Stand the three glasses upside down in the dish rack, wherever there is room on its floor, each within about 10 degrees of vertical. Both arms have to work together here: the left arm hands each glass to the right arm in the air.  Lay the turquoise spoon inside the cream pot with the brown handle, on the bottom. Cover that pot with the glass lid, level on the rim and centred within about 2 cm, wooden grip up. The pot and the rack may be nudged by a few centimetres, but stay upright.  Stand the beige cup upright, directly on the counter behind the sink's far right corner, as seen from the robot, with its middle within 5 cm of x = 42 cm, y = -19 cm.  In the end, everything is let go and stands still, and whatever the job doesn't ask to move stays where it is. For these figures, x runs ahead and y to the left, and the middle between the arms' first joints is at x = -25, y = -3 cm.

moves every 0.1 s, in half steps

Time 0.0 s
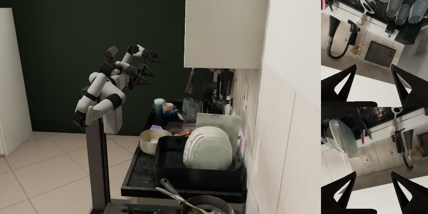C520 R489603627592537490522471593089e397648600 L503601751592537487499534594089e419647797

R500504502502494498500 L505506506494498501500
R500508502506490497500 L511512511488498499500
R498518504512478495500 L525528525472494499500
R499526506515470490500 L536542538460490502500
R499536508523460487500e502568534 L546556553446486502500
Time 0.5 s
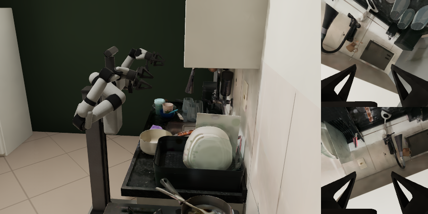C520 R490608629593534512503462592089e397654603 L509606756593534484495553584089e415654794

R497542512527450487500e514572537 L555560558438484501500
R496538517533446488500 L555566562434484505500
R494536521535446490500 L553562561434486505500
R497532525536446496500 L553560559432488507500
R499528528536444500500 L553558559433488511500
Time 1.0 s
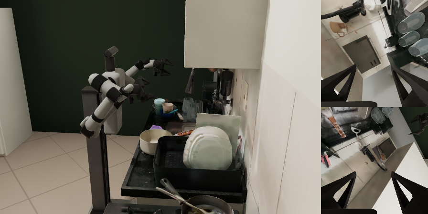C520 R489620636575518564459437566089e404668609 L524622771593528476483590540089e409663788

R504526538535446506500 L553552559435486513500
R505524544533446510500 L552550553435488513500
R506520556530446517500 L552546549435490515500
R511516563529448523500e530470465 L552542549435490517500
R517512579524452532500e531450450 L551532545438490519500e541508506
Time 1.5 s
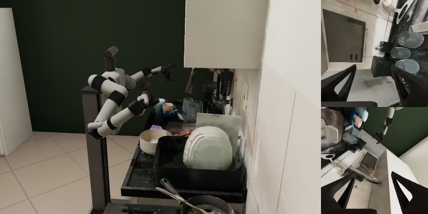C520 R490626649537503593448418523089e413668606 L536636783592527472468594487089e412665789

R522510588518454536500 L551532543438490521500e543504507
R522502592512462537500 L549530541438490525500
R524494592506470534500 L546532539440488527500
R522492590499478532500 L546526531443490530500
R521490586497484530500 L545522529443490532500
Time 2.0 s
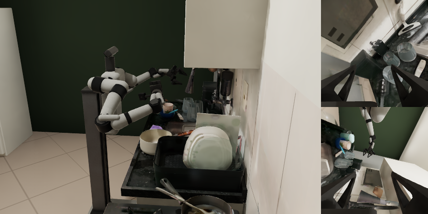C520 R496628673506498600477403499089e426652595 L548646794588532466453562437089e423664792

R525492586491490529500 L545516529447486534500
R526494592489492529500 L543514526450486538500
R531494603484498536500 L541510522452486541500
R537494617482500542500 L538506520456484543500
R533500621478504543500 L536498512463482546500
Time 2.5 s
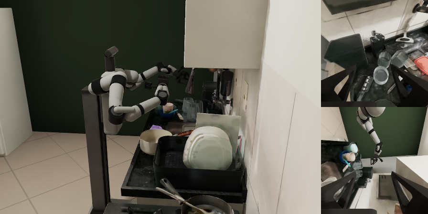C520 R504630703499512599517402512089e445641598 L559655802577550461453503412089e441652797

R533504619476508543500 L534494512467480548500
R526514610474510541500 L527484511477480545500
R523518604476512541500 L521478510485482544500
R522528594474516541500 L514474502494488537500
R518534591474516541500 L510468503499490532500
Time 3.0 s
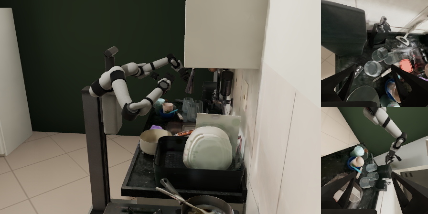C520 R510637729501536593556422529089e461641611 L563657805556573462474472408089e457629798

R515540587474518539500 L502470502509496529500
R515548585472520541500 L498472496513504529500
R511560583468524544500 L487480491523522524500
R509568582466526542500 L479486490528536521500
R503578582466526542500 L475498495529550509500
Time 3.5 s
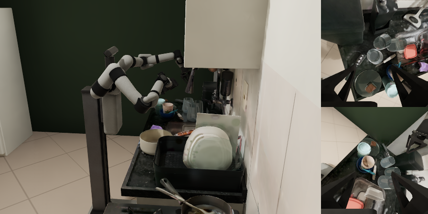C520 R514655749501562578587461530089e476638631 L558657805530591472464483408089e463610794

R505586580466530542500 L470512505526558501500
R502590570466530538500 L465524514520556496500
R499588564467530532500 L461544514516550496500
R499572550474524523500 L469542509510538497500
R497556543482518518500 L479530508506530497500
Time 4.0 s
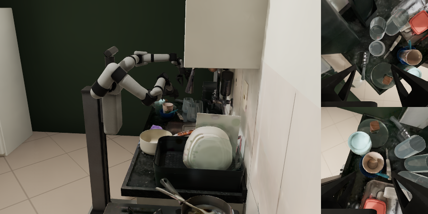C520 R515677763497582557599495512089e483638658 L552662807523594475428499431089e454606799

R497536526487512511500 L488518505504520498500
R500526516493510507500 L492514499502512500500
R499510510 L497508492498506500500
R500506504 L499506492
R504504498 L499506492
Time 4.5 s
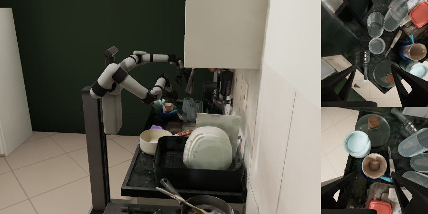C520 R514681766495584554600500508089e482638664 L550663808522594475423501436089e453605799

R504504498 L499504492
R504504498 L499504492
R504504498 L499504494
R502504498 L500504496
L500502496
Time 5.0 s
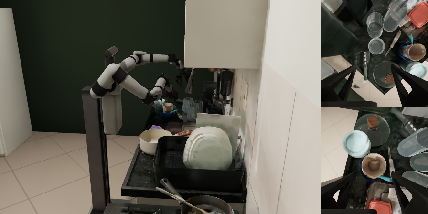C520 R515681766496584553600500507089e482638664 L550664808522594474423501436089e453605799

L500502496
hold
hold
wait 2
L502506498e502500500
L505520491e506500495
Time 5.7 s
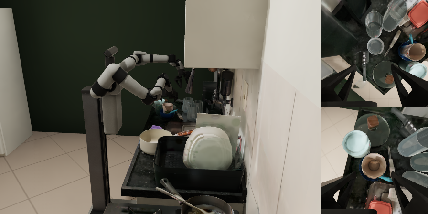C520 R515681766496584553600500507089e482638664 L550665808521594474423500437089e453606799

L510532483496500498500e513500491
L519534474494498497500e519498486
L523532471e524494481
L525530467501502494500e524492479
L525520471503502494500e524490479
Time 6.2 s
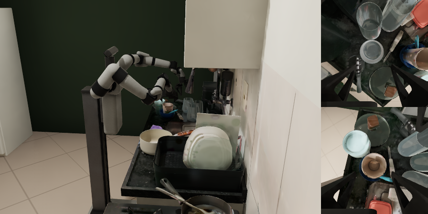C520 R515681766496584553600500507089e482638664 L551680801519594472423497437089e458606796

L522508482506502495500e520488480
L519496490506502495500e513490487
L515486494e505494493
L510488501
L505492506
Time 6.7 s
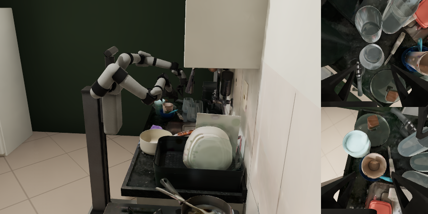C520 R515681766496584553600500507089e482638664 L553681799520594474422500438089e460604793

L502494504
L502494504
L504494504
L504494502
L502496504
hold
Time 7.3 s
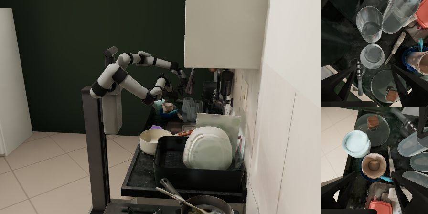C520 R515681766496584553600500507089e482638664 L553681799521594474422500437089e460604793

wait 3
R501510506 L504508498
R499520510 L508520495
R498538522 L513544489
R497548532 L516558482
R497546530 L508564481
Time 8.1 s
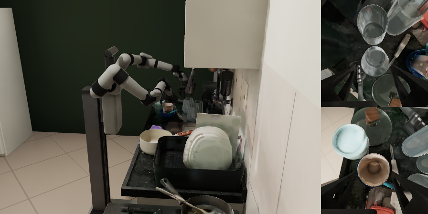C520 R514691769495585553600502506089e481641668 L556687797522594474422501437089e463608792

R499536526 L504556481
R500520520 L505534491
R500512514 L504524496
R501502510 L502514498
R503498508 L500510498
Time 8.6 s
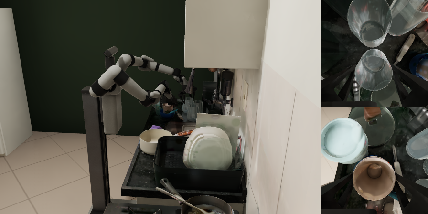C520 R514696772495585553600502506089e480643671 L557693795522594474422500437089e466612791

R503496506 L498506500
R502496504 L498506502
R502496504 L498506502
R502496504 L498504500
R500496504
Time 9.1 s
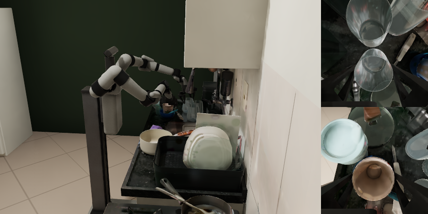C520 R514696772496585553600501506089e480643671 L557694795521594474422500437089e466612791

hold
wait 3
R500500500498498500494 L500500500500500500494
R500500500498498500494 L500500500500498500494
R500500498500500500487 L500500500500500500487
R498500498500500500487 L500500498498500500487
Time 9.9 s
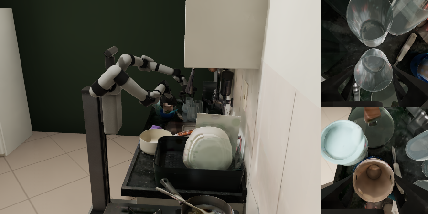C520 R514696773496585553600501507078e480643672 L557694796522594475422501437080e466612791

R500502498500500500487 L500500500498500500487
R500500498498500500487 L500500500500500500494
R500500498498500500494 L500500498500500500494
R500502498500500500494 L500500500500500500494
R500494498500500500494
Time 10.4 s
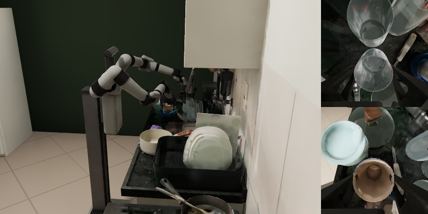C520 R514696773496585553600501507077e480643672 L557694796522594474422501437080e466612791

R500482498
R500458496
R499440494
R501414494
R499400490
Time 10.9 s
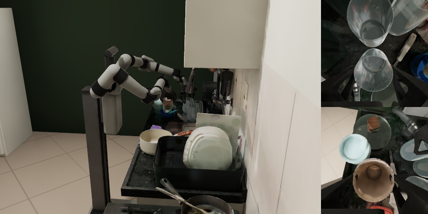C520 R514685772496585553600500507077e481639670 L557694796522594474422501437080e466612791

R499402472500504502490 L498494498
R497414454500508502490 L498488498
R497440418498514502490 L496480496
R498452392498520500490 L494472501
R502474383498522500490 L494452503
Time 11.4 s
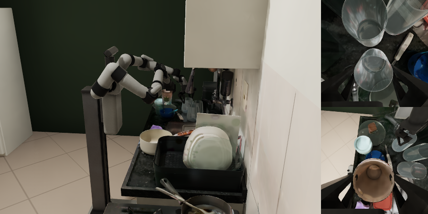C520 R512662755501585553600500497077e483635658 L555693795520594474422500438080e464610792

R504486389500522500490 L494436503
R500502407500518502490 L492420501
R500504426500516502490 L490412503
R500504422498516500490 L486404501
R502498409498518498490 L484402502
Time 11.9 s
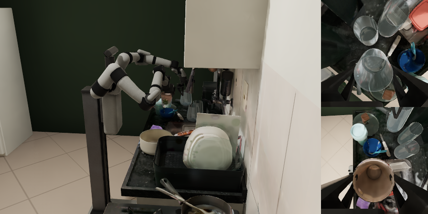C520 R511661733509584553598501483077e480639640 L552675794520594474422500438080e458601793

R502500385498524500490 L483406494496500498490
R500500369498526500490 L483414490492500497490
R501506357498530500490 L479428476486500498490
R502506351498532500490 L476438468482500498490
R506506350496534502490e420474388 L475454454476502499490
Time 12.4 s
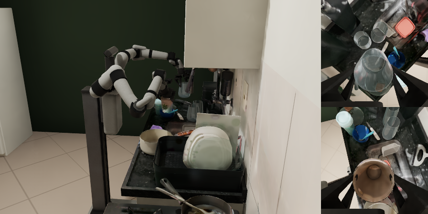C520 R512659701521584550592501460077e467639616 L547658788521590463421493439080e450593794

R510508350496534502490e410448389 L472464447470504497490
R524502349498538500490 L469474433462506498490
R527500354498540500490 L468478427457506497490
R532508366498542504490e421428442 L465484421453506497490
R548502370498546502490e435416459 L465486421454506499490
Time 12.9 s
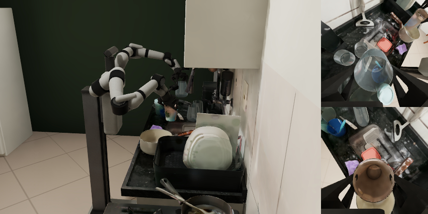C520 R519660666536585540573502431077e448627596 L539652768520570432418474449080e444591796

R568494382498548500490 L466492423454506499490
R578488403498548498490 L468488423453506497490
R577488433500540498490e517456512 L465486421453506497490
R573486452500532498490e520426520 L465484421454506499490
R590474454499530494490 L465484417452506499490
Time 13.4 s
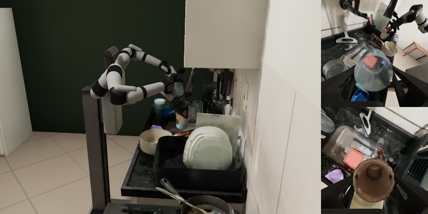C520 R534663646544587524545502411077e446615596 L532650750517540410415459466080e441592797

R610464454499532492490 L465484417451506497490
R620474473501526494490e574472556 L465484415451506497490
R624478489502518496490 L465486415452506499490
R622482511502508498490 L467484415454508499490
R613492526 L466484411454508499490
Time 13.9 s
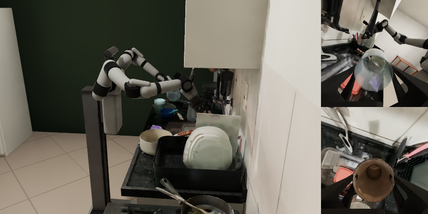C520 R567659635551585512523499403077e466610611 L522647727512496401413451492080e444598797

R596506536 L469484417458506499490
R584514535 L469486421460506498490
R565530529 L474486428466506498490
R553542526 L477488432470506499490
R534570520 L481488438476504501490
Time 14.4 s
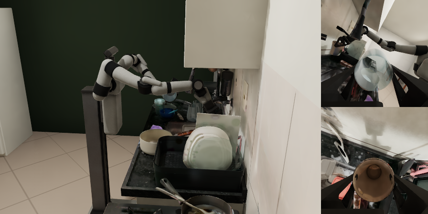C520 R584666638551585512524500403077e479611630 L516645710507469405412453509080e451608797

R522592518 L486488441480502500490
R509600513 L490488449488502499490
R497608510e507560507 L491490453
R497586506e505552506 L492492461
R499572508 L492492465
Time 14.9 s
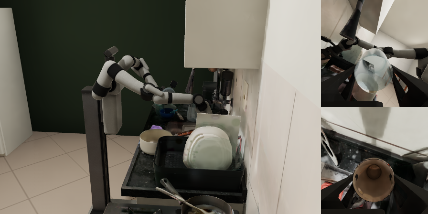C520 R587690639551585512524499403077e482622635 L514644697507461408413453514080e456615795

R501554512 L495492472
R501540510 L496492478
R503524510 L496490482
R503516510 L496490484
R501508508 L495492490
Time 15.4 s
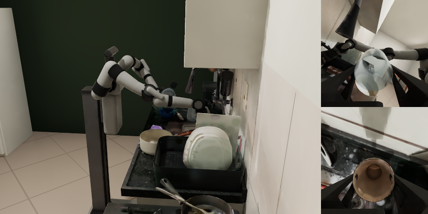C520 R587696639552585512525499403077e484625639 L514644694507461408413453514080e458617795

R499506506 L497492494
R500502504 L498492496
L498492496
L498492496
R500502504 L498492496
L498492496
L500496498
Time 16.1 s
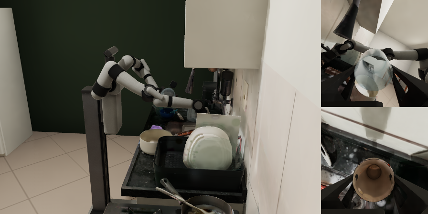C520 R587697640552585513525499403077e484625639 L513643693506460408413453514080e458617794

hold
hold
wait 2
R500500502500500500514
R500500500500500500514
R500500500500500500510
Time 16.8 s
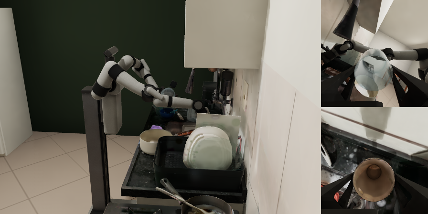C520 R587697640552585513525500403088e484625639 L513642693506460408413454514080e458617794

hold
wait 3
R498496500
R496490498
R495484492
R492480479
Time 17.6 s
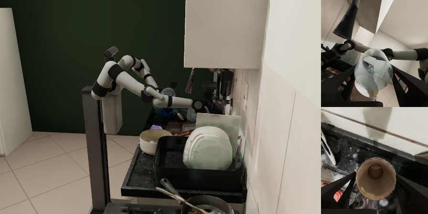C520 R586696642551585516526502403089e482625635 L513642693506460408413454514080e458617794

R481460472
R474440469
R459420458496502498500
R449404453496500496500
R433406461497492492500e429480399
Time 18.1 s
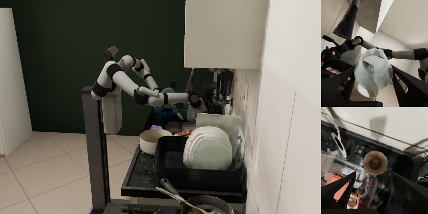C520 R577679639552584518529503404089e472621618 L513642693506460408413454514080e458617794

R424414464499486490500e419478402
R407428476503480490500
R393442477503476492500
R385442492509470487500
R384434502514468482500
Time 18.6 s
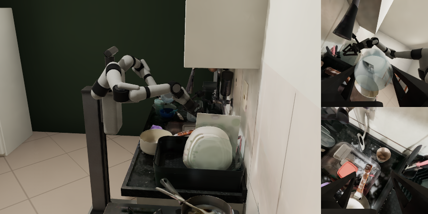C520 R556659639556575534549503413089e450612598 L513642693506460409413454514080e458617794

R383452517527470485500e368442454
R388466526537472488500e378442473
R399488537547474489500
R408496544551478492500
R421504549554480494500
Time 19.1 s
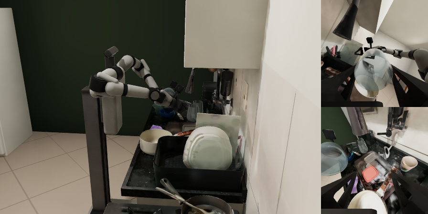C520 R528648651550542576574525437089e424599592 L513642693506460409413454514080e458617794

R430502558558480494500
R434506561560480494500
R437506565560480496500
R446504558554482496500
R452502555550482495500
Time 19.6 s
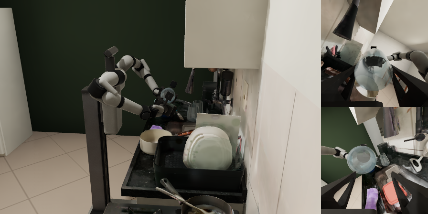C520 R514649665537499593584543466089e423604591 L513642693506460409413454514080e458617794

R463500546540486496500
R470502535532490499500
R482498522522494498500
R488500515514496500500
R495498509508498501500
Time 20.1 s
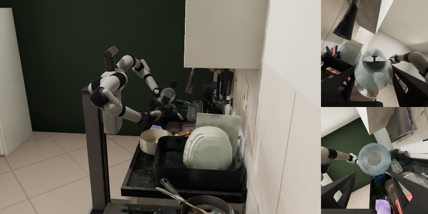C520 R507648673528475592588546486089e425615590 L513642693506460409413454514080e458617794

R498500502
hold
hold
hold
R503496514
R509496527498502500500
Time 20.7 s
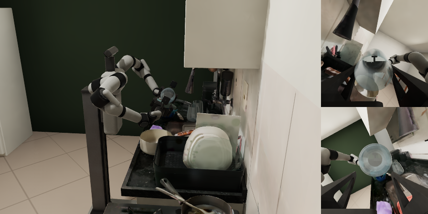C520 R507648674529473592587546486089e426616590 L513642693506460409413454514080e458617794

R516496540
R517492550496502500500
R514492541
R509490527
R505496512
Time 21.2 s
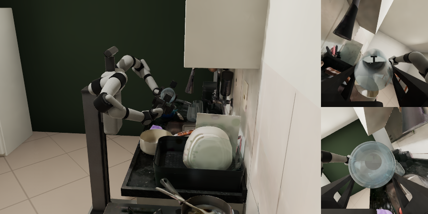C520 R510648682531474592586548485089e429622591 L513642693506460409413454514080e458617794

R505498506
R502496504
R502498502
hold
hold
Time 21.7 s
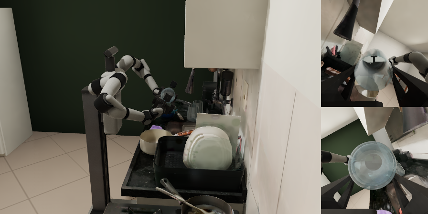C520 R510648683531474592587548485089e429623591 L514642693506460409413454514080e458617794

hold
R502498500498502498494
R502498500500502498494
R502500500500500500488
R502500500500500500488
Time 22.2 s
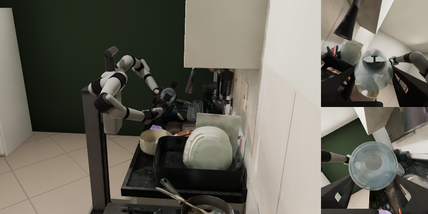C520 R510648683531475592587547484086e429623591 L514643693507460408413454514080e458617794

R502498498500502500494
R500498500500500500494
R502500500500500500494
R500500500500500500504
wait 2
L498500500500500500514
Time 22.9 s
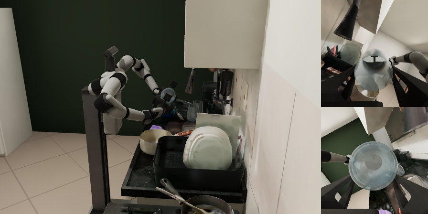C520 R510648683531475592587547484086e429622591 L514643693507460408413454514081e458617794

L498500500500500500511
R499498486 L501500512500500500509
R495496474 L505504524
R496492444496500500500 L509508549504498502500
R497488418492502501500 L518512571504498502500
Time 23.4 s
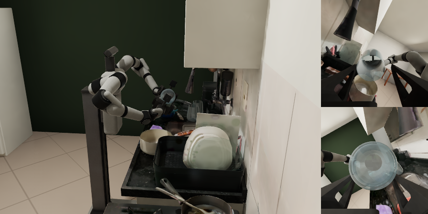C520 R509647679531476592586548484085e427618590 L513642696505460409413454516089e457615795

R508490388470506505500 L540522592522496498500
R520498371451508511500 L557528600538496496500
R530498364437510515500 L570526611551498492500
R530496368437510515500 L574524611559500490500
R529498374435510515500 L578526612563500489500
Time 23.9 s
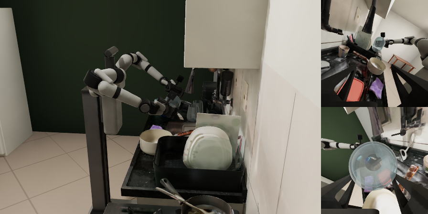C520 R516648644538525589578543455086e418593594 L528650724504500400410456497089e452605796

R531502378435510517500 L578526610563500489500
R533502378435512517500 L580528604561500491500
R533502380437512517500 L579526596559500492500
R533502392441510516500 L579526596561502491500
R531506400445508516500 L577526596561502491500
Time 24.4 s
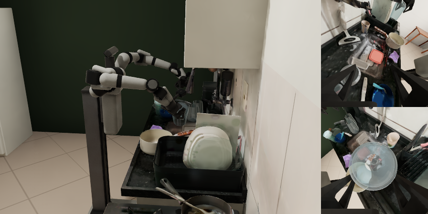C520 R524648613537576554567518428086e420591593 L548659752505555417407472476089e459602793

R523516419457506513500 L574526589557502492500
R517524438467506512500 L571528581553502492500
R509548455475504513500 L562528570548500495500
R512558462481502510500 L555526562542500496500
R506584477489502507500e521564486 L548524553536500496500
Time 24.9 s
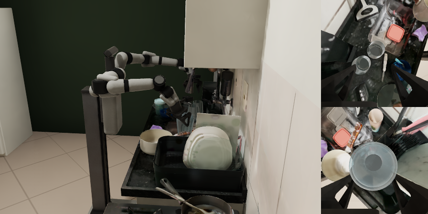C520 R529655597534590527563500422086e427602590 L564666773509586450406491467089e471604785

R503604490494502505500e513568487 L541522548530500495500
R492624499499500506500 L534522535524502495500
R490618503503500506500 L527524531520502498500
R496590502 L518532520514502499500
R502566500 L511540511508500499500
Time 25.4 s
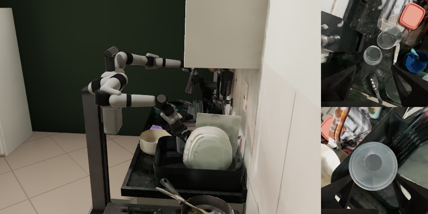C520 R529680596531591526562501422086e430615589 L572671781511594467405500467089e477607779

R502552498 L505540506
R498548502 L498544504
R498536502 L498534504
R500526502 L498526504
R500516500 L498514504
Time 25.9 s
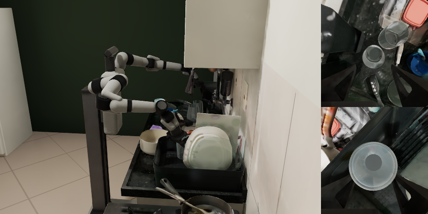C520 R529687596531591526562501422086e430620589 L572678781511594468406500467089e479610778

R498510500 L498508504
R496508500 L498506504
R498508500 L498506504
R498506500 L498506504
R496508500 L498506504
R496506500 L498506504
L500504502
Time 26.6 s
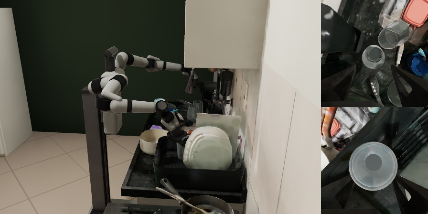C520 R529688596532591526562501422086e430620589 L572679782511594468406500467089e479610778

hold
hold
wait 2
R500500500500500500514 L500506500
R500500500500500500505 L502510498
R498488498 L501524492
